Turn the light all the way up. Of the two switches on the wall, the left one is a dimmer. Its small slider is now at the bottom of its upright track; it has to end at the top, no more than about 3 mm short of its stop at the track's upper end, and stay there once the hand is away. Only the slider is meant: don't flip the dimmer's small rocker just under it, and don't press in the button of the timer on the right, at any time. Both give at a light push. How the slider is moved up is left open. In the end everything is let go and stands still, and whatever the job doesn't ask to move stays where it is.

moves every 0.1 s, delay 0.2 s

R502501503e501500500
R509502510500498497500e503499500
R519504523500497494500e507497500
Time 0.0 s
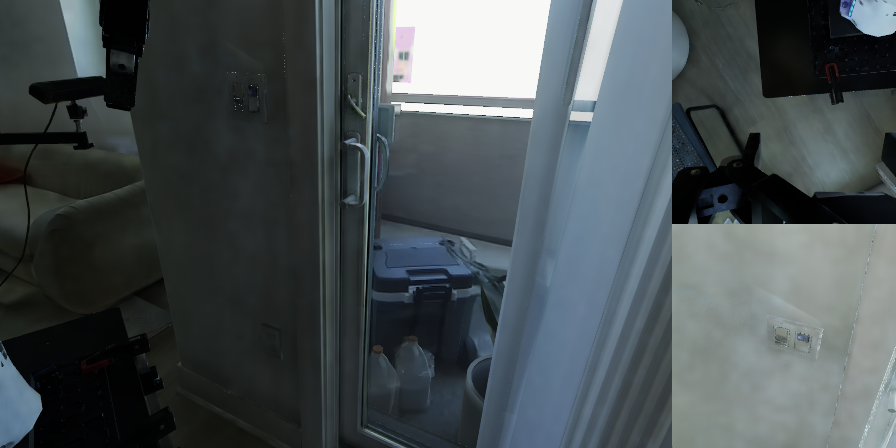C524 R452514342483595474452515586088e350459328

R531507539501494490500e512495501
R539510557501493486500e516493502
R543513574502491484500e520492504
R543514590504490482500e523491506
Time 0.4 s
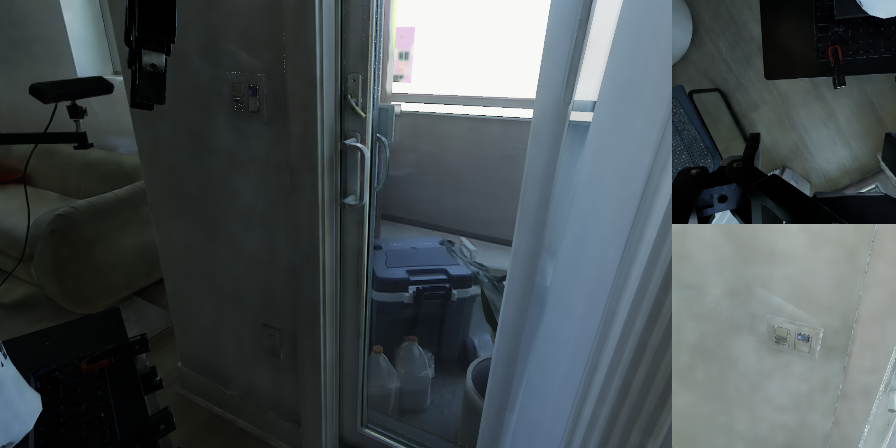C524 R458515348491596474449518584088e352458328

R539514605507489481500e525491508
R532514618511487481500e526491510
R521513629514486481500e526491512
R508512637517485483500e525492514
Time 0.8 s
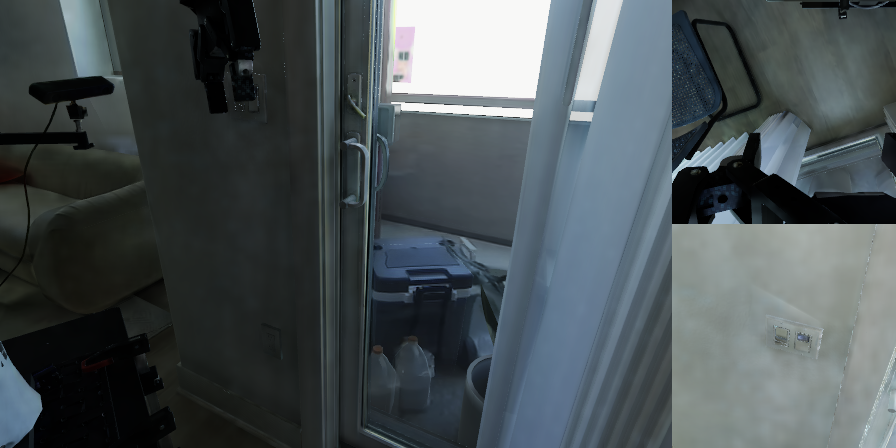C524 R472519375514597478443526578088e359456330

R493510642520485485500e524493515
R477509642522484487500e522494517
R463507639523484490500e520494518
R449506631524484493500e518495518
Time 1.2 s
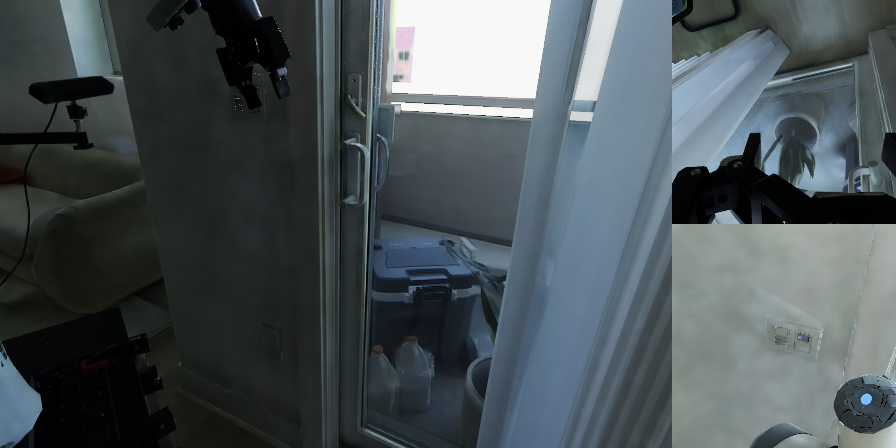C524 R476522412534594495436526572088e365453333

R439504620524485496500e516496518
R433502607523486498500e513497518
R431500592521487501500e511498517
R434499577519489502500e508499515
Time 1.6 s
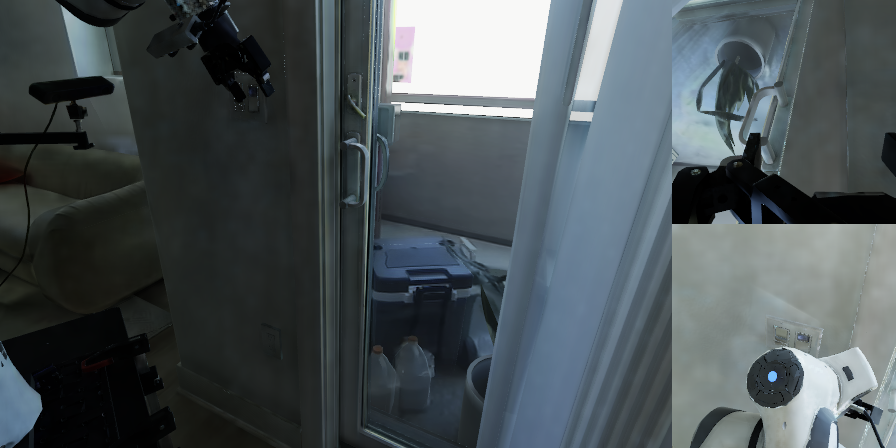C524 R461524458543586528425517564088e372452339

R441498561516491503500e506499513
R453498545513493503500e504499510
R468498529509496503500e503500506
R483498515506498503500e501500503
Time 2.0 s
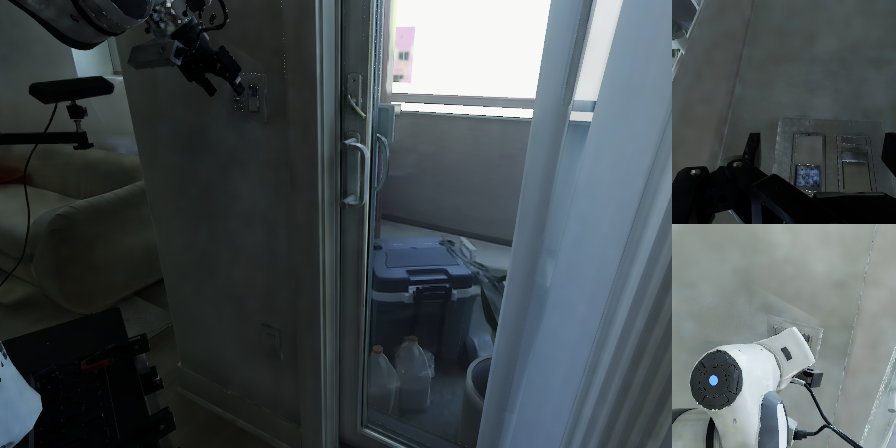C524 R441524482538579548417506555088e375451344

R492498507504500503500
R496498503503500502500
R496498502502500502500
R496499502
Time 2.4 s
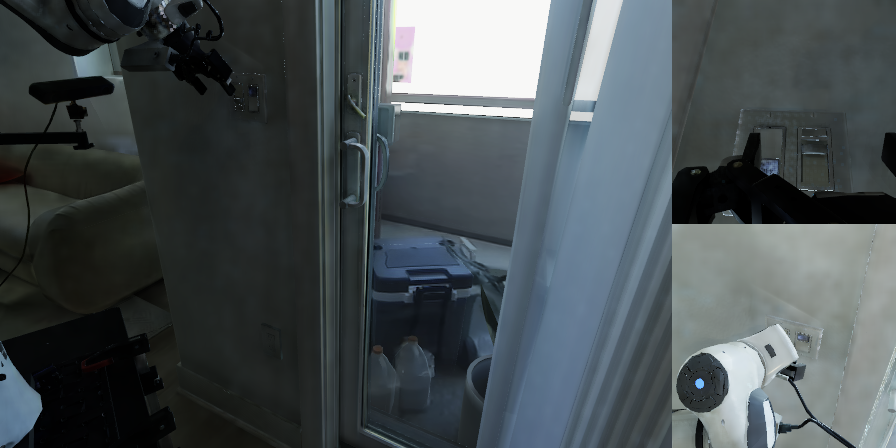C524 R436524487535577553415503553088e375451346

R496499502
R497499502
R497500501
hold
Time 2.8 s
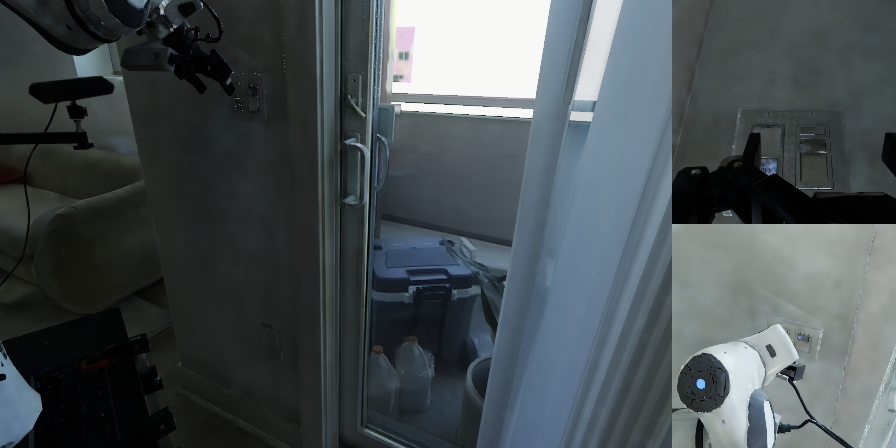C524 R435524487534577554415501553088e375451346

hold
hold
hold
hold
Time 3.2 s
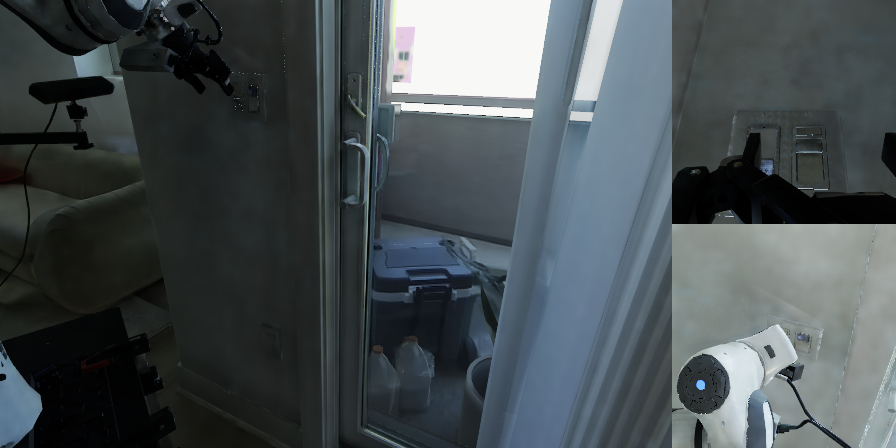C524 R435524488534577554415500553088e375451346

R505504505502497501460
R509510511504494502460
R513514515503494502460
R515518517501497502460
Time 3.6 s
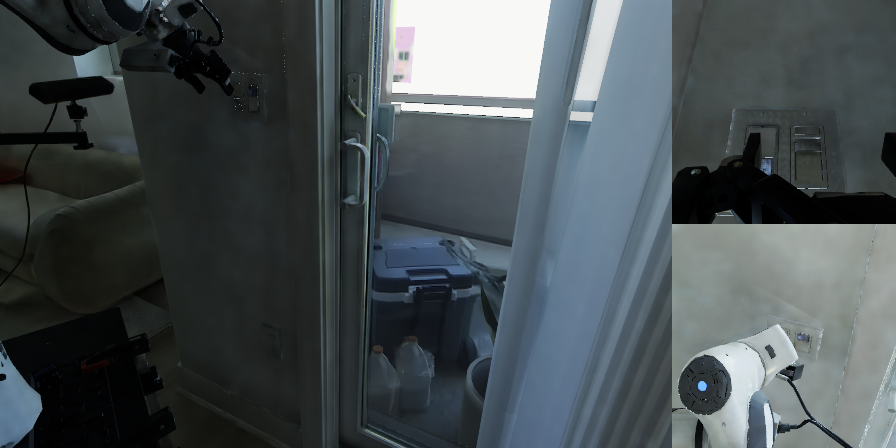C524 R434524488533577555415500552088e375451346

R511515515500499501460
R508510517500499501460
R508504517500499500462
R507501515500500500477
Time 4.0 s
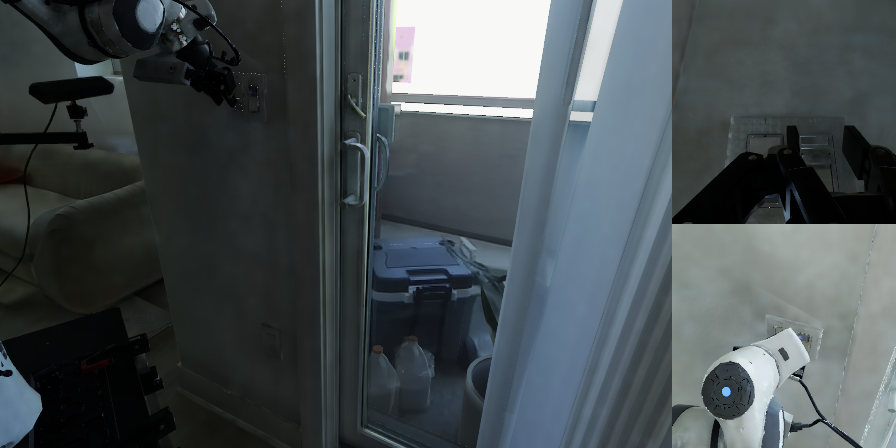C524 R438529491529576558412497548031e379451350

R507499514500500500492
R508499514
R508499513
R508499513
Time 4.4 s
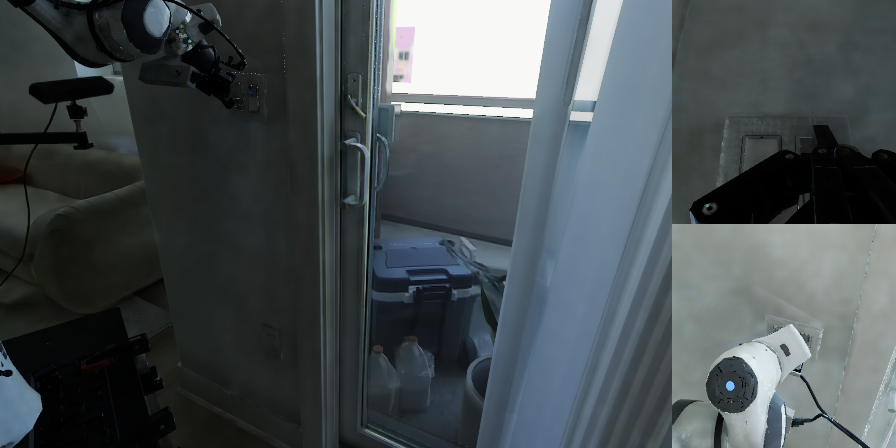C524 R439530493529576558412497548000e381451353

R507499511
R507499511
R507499510
R507499509
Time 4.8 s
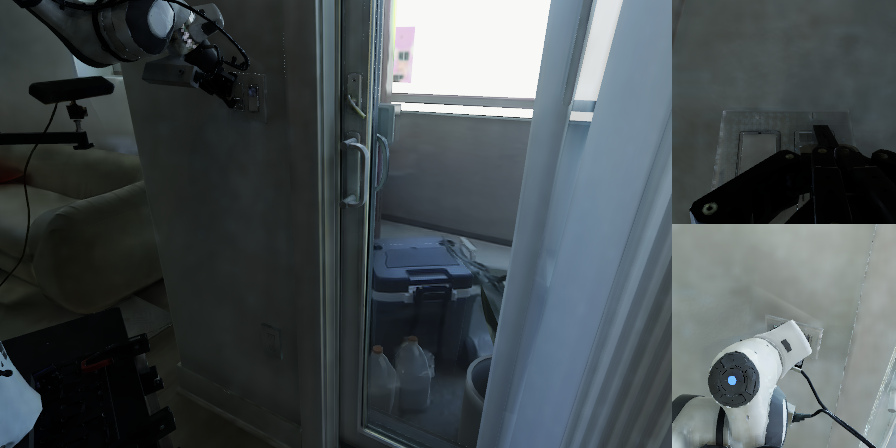C524 R440530495529576559412496548000e382451354

R507499509
R507499509
R507499508
R506500507
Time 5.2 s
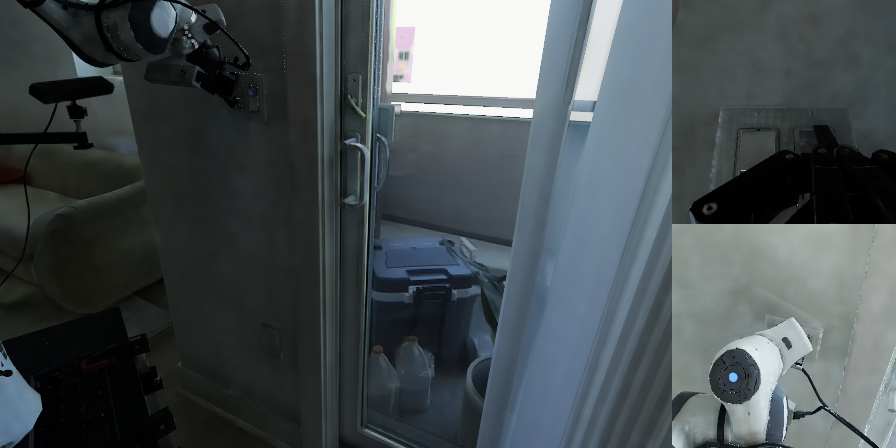C524 R440530496529576559412496548000e382451355

R506500506
R506500505
R506499505
R505499504
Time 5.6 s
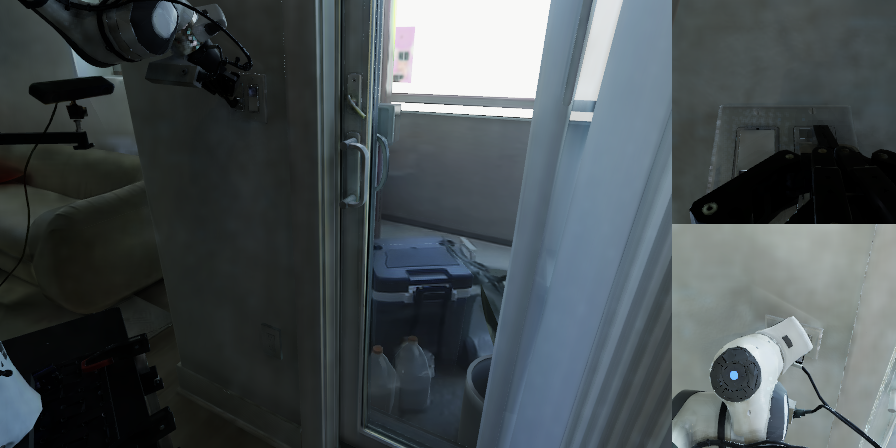C524 R440530497529576559412496548000e383452356

R504499504
R504499504
R504496504
R504493504
R505488504
R505484504
R505480504
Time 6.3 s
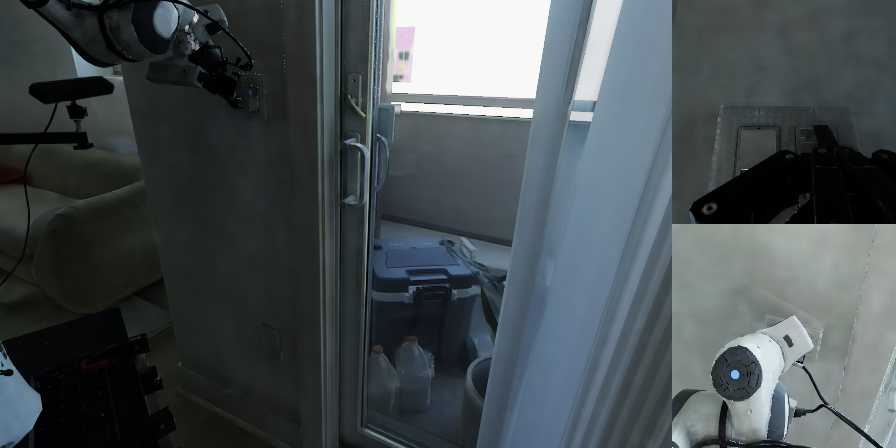C524 R441530497529576559412496548000e383452356

R505476504
R505473504
R505471504
R505471504
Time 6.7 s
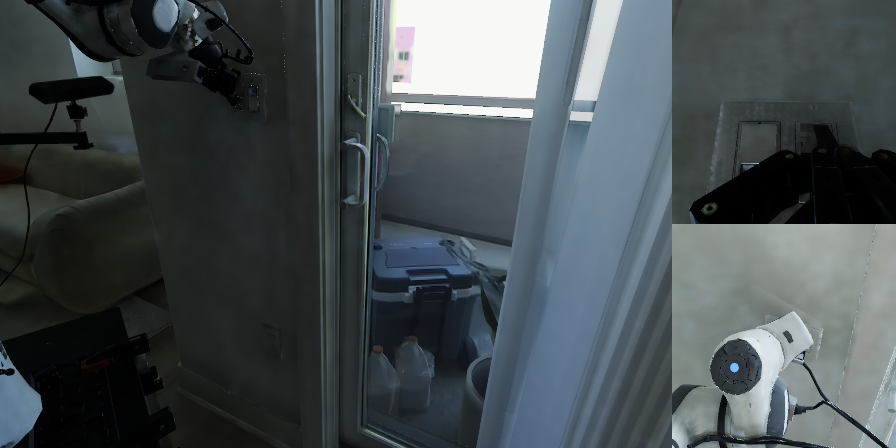C524 R441528497529577557412497548000e383452356

R505471504
R505472504
R505472503
R505477503
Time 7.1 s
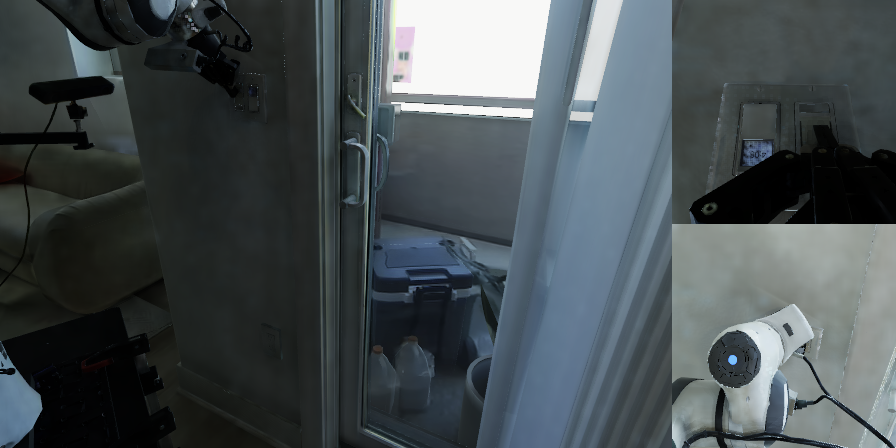C524 R441523497529577557412497548000e382451354

R505482503
R504484504
R504485504
R504485504
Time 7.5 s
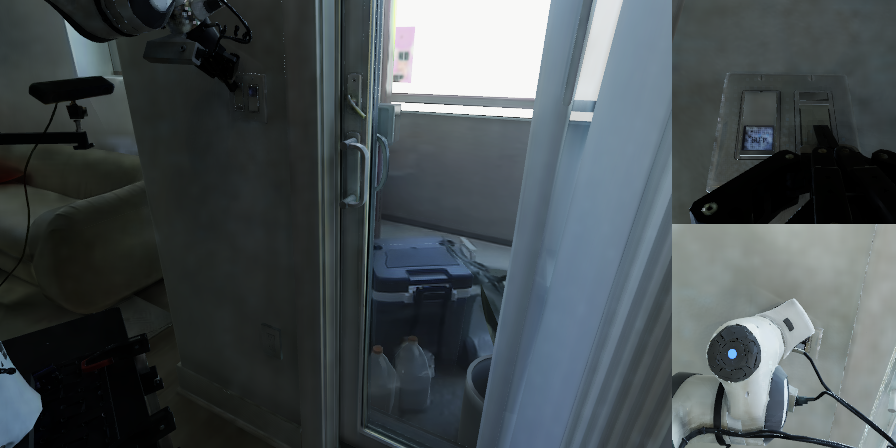C524 R441521497529577557412497548001e381451353

R504485504
R504485504
R504485504
R501485497
R497485490
R492485482
R488486474
R487491473
R486495470500500501540
R486496470500500501540
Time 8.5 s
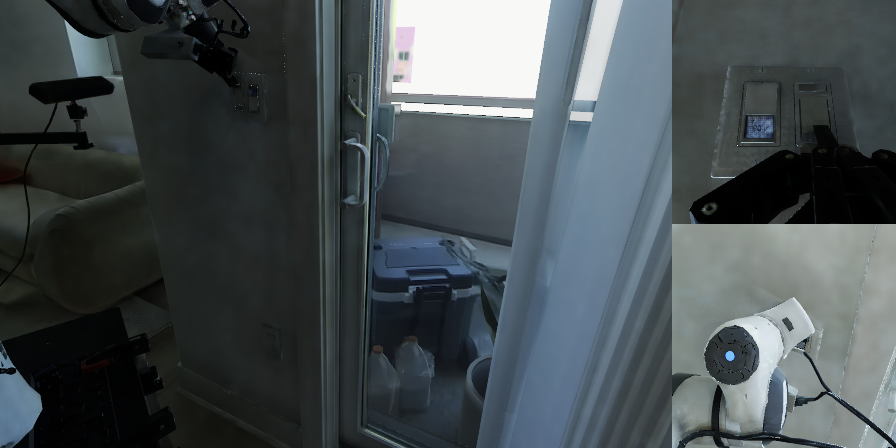C524 R440518496529576558412497548000e380451351

R486497471500500501540
R488498475500500501540
R489498477499500501540
R490498478499500501540
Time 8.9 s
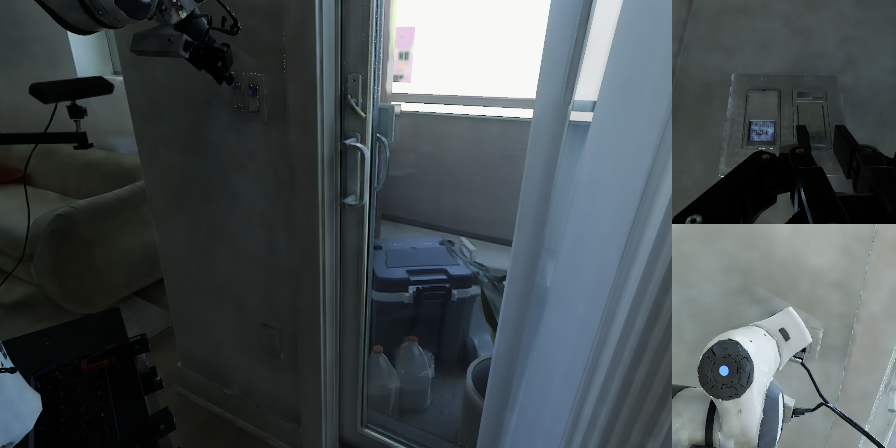C524 R438516491529575559412497548031e378451346

R490498479499500501539
R490498479499500501527
R490498479499500501515
R490498479
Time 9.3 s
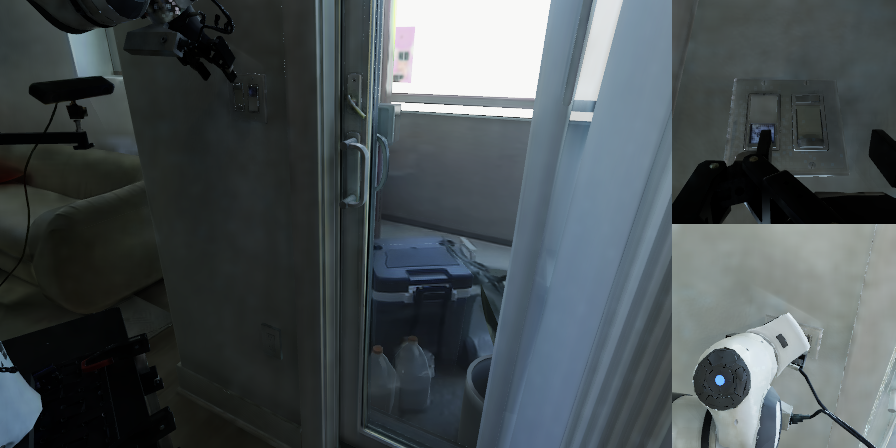C524 R437516489530575559412497548080e376451343

R491499481
R493500483
R494500485
R494501486
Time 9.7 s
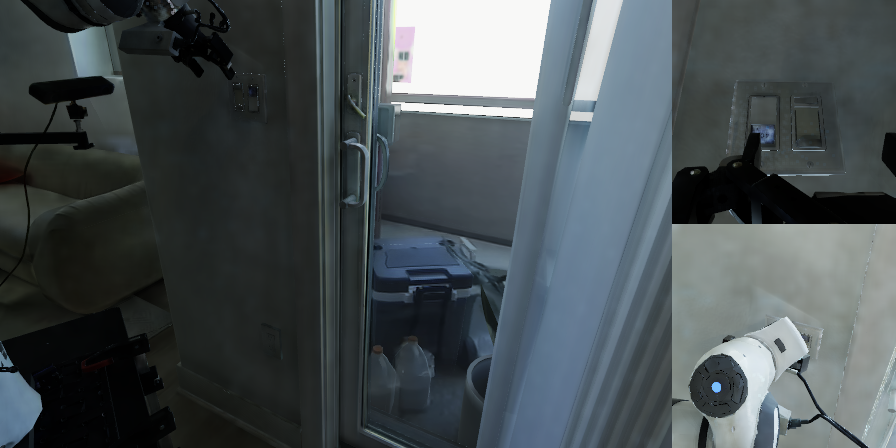C524 R436515487530575560412497547088e375451341

R494501487
R494501487
R495499488
R496499491
